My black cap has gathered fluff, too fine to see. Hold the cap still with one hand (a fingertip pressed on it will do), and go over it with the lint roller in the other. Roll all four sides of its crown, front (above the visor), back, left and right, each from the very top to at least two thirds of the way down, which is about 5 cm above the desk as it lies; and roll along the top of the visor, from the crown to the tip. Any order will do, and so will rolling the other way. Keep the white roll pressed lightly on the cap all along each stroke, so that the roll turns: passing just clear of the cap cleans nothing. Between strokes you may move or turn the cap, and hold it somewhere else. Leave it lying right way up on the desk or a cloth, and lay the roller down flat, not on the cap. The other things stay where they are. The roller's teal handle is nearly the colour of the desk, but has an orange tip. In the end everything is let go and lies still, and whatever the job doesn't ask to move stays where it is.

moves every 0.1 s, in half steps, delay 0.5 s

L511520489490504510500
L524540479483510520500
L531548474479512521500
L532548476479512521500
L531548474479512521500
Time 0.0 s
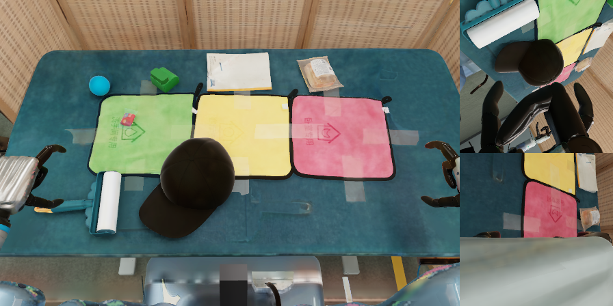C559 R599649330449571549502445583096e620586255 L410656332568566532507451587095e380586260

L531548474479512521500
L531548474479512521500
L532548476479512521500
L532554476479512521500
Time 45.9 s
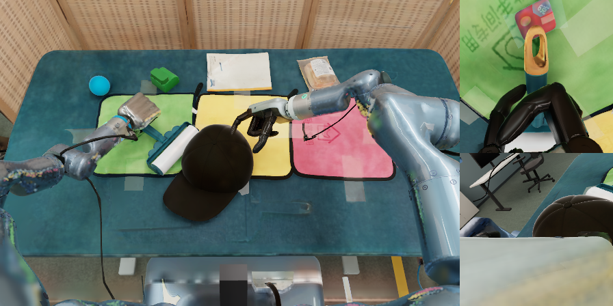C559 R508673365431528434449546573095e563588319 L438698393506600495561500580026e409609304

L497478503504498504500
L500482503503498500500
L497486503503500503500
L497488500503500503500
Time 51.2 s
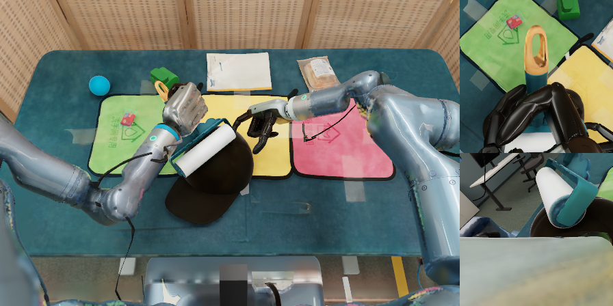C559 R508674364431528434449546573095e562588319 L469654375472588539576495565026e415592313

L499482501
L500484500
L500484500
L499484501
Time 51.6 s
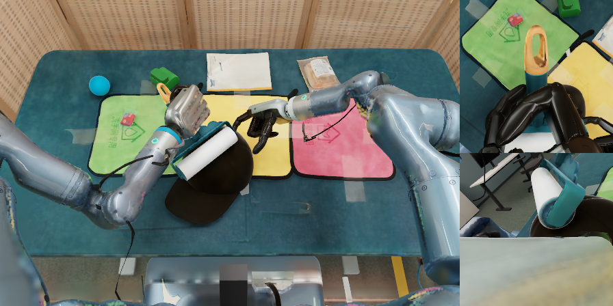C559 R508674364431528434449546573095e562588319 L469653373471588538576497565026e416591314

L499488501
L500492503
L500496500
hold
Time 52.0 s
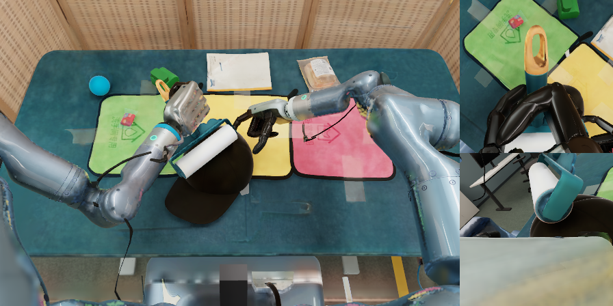C559 R508674364431528434449546573095e562588319 L469651373471588538576497565026e415589314

hold
hold
hold
R504486501 L470508499494496494500
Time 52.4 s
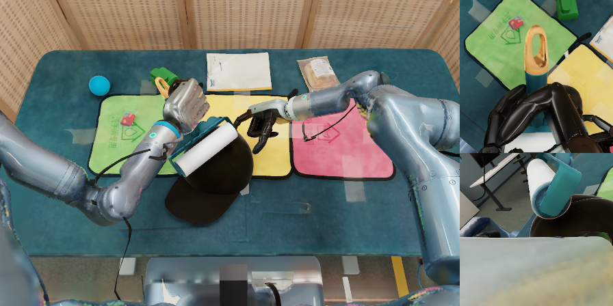C559 R508674364431528434449546573095e562588319 L469649373471588538576497565026e415587314

R509474503 L442516499490490487500
R511464506 L421524498487486487500
R520458514 L424526495487488487500
R531460514503502500500 L424526492487490487500
R538464512503504497500 L422526494487490487500
R538464507506502494500 L424534495486488489500
R538464504510502493500 L429540495487488490500
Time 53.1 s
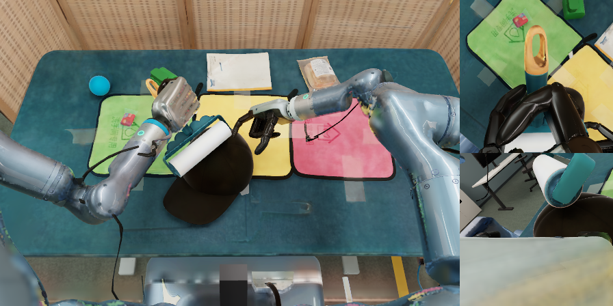C559 R509672363432528433449548571095e563586319 L463650373476591533573495568026e410585311

R535462504510502493500 L433542494489490489500
R533460507510504493500 L433546494489490489500
R534460505510502493500 L431548494487490490500
R535462504510502493500 L433548494487490490500
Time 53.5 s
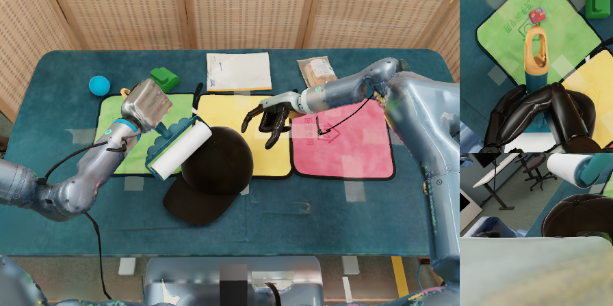C559 R516666363432530433450549572095e566580318 L449655372484596523567493574026e400582303

R535462504511502491500 L433546494490490490500
R535462504510504490500 L436548494490492490500
R537462505510504493500 L438550492489492489500
R537464502510502493500 L438548492489490489500
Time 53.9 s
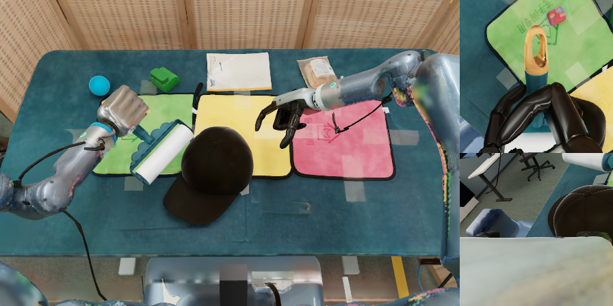C559 R524662361435537434453548574095e569569316 L436663372492599514561494579026e394582297

R537466502508502491500e503458477 L435548492489490492500e493514487
R535464504510502490500 L436548491487492490500e496516490
R533462504510502493500 L436550491489492492500
R534462503510502493500 L433552491489492492500
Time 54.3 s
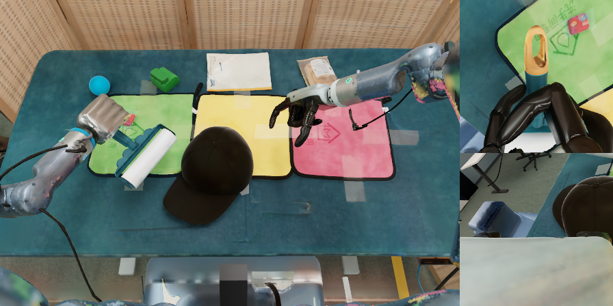C559 R532656359438546437457548577095e572558312 L423673371502600505555495583026e390584291

R535466501511502491500 L438550489487492490500
R520474505507502496500 L457532489493496499500
R504484510 L473536490496496501500
R497488509 L479544493496496496500
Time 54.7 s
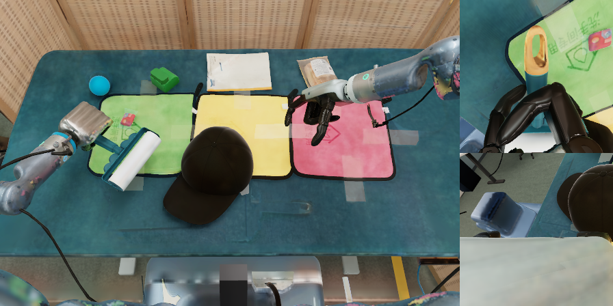C559 R539651357441553438460547579095e573552308 L412681371510600499550496587026e389587289

R497490509 L476546490496496496500
R497490509 L483530494
R497490509 L493524496
R497492509 L496524496
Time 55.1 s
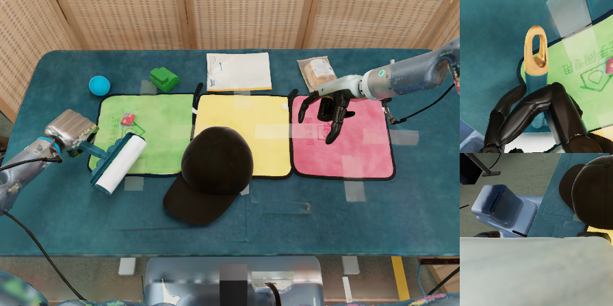C559 R545648356444558441463547580095e574547305 L403688370515599494546499589026e389592288

R497494506 L499524496
R497496503 L499520496
R497498503 L499512496
L500512497
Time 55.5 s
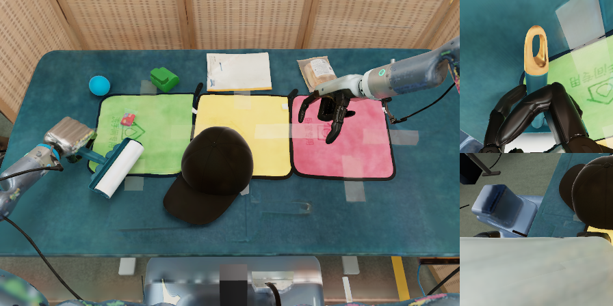C559 R545647356444558441463546581095e574546304 L400695370517598493544499590026e391598289

L497514497
L499516496
L500516497
L500510497
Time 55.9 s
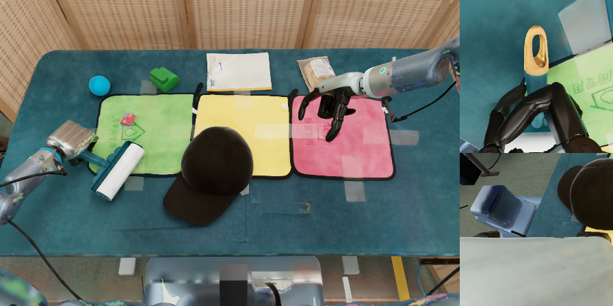C559 R545646357443558442463545581095e575546304 L400699369517598492544499590026e392601290

L500504497
hold
hold
hold
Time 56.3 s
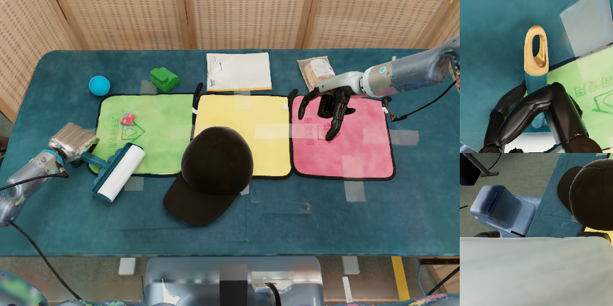C559 R545646357443558442463545581095e574546304 L399701369517598492544499590026e393603290

hold
hold
L499502499499500499526
L499502499499500499526
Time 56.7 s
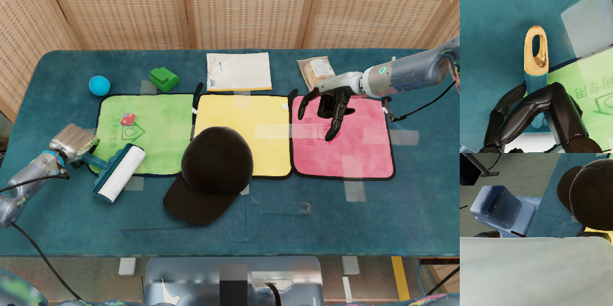C559 R545646357443558442463545581095e574546304 L399702369517598492544499590026e393604290

L500500503499500501513
L503500503499500501505
hold
hold
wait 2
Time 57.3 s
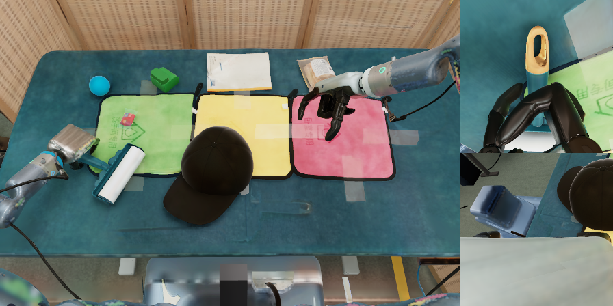C559 R545646358443558442463545581095e574546304 L399702369518598492544500590040e393604290

hold
hold
hold
L500464500
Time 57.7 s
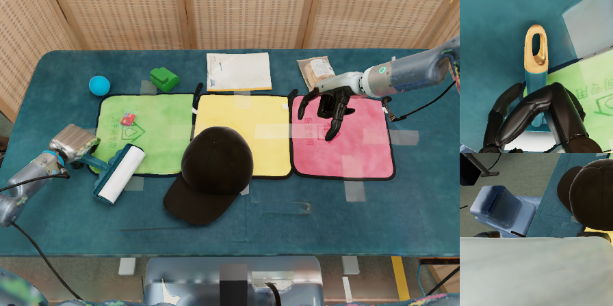C559 R545646358443558442463545581095e574546304 L399702369517598491544500590041e393602290

L500426500
L494408500
L494414494
L490418479500498500510
L486420469500498500510
L480424461499498499512
L480424461500498500509
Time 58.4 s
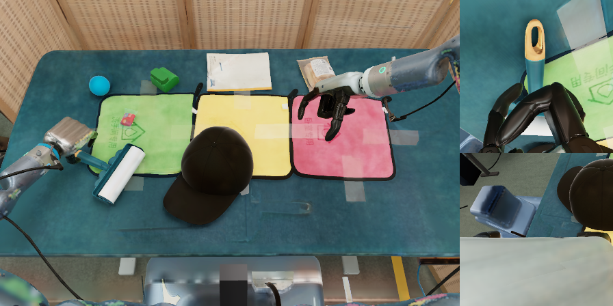C559 R545646358443558442463545581095e574546304 L400690369517598492544500590041e390592288

L486456475500500500506
L491490489
L494506492
L493504493
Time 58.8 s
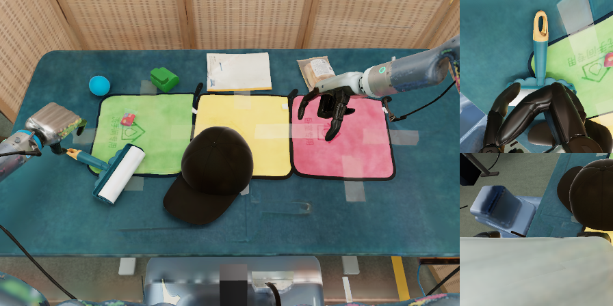C559 R545646358443558442463545581095e574546304 L399673365518598492544500590050e387577284

L493504493
L493504493
L496504496
hold
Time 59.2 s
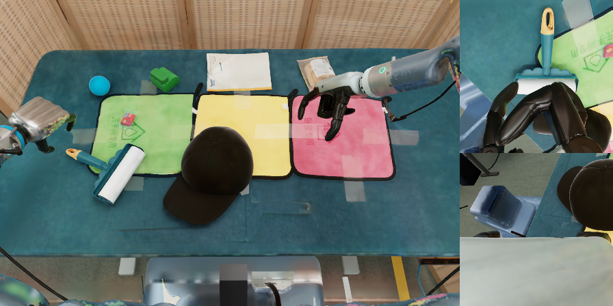C559 R545646358443558442463545581095e574546304 L398666363518598492545499589053e386569281

hold
hold
hold
hold
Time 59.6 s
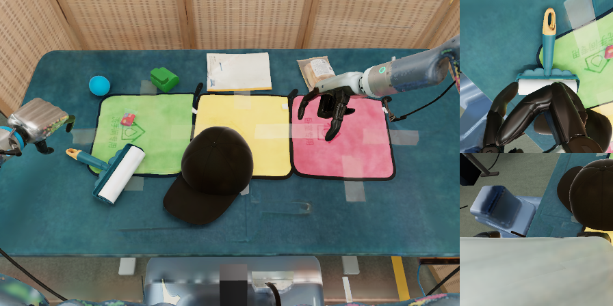C559 R545646358443558442463545581095e574546304 L397667362518598492545499590053e386569281

hold
hold
hold
hold
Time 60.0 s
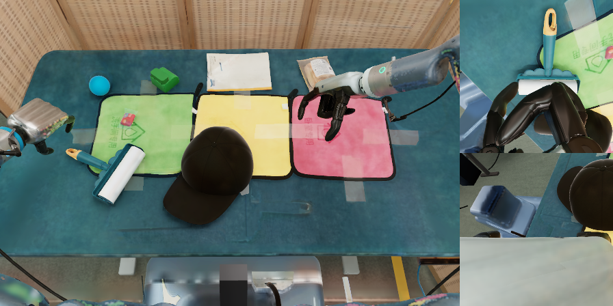C559 R545646358443558442463545581095e574546304 L397667362518598492544500590053e386570281

hold
hold
hold
hold
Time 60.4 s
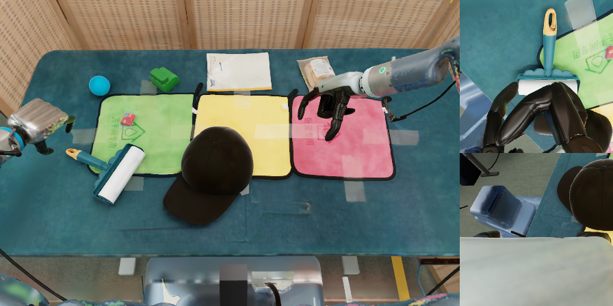C559 R545646358443558442463545581095e574546304 L397667362518598492544500590053e386570281

done
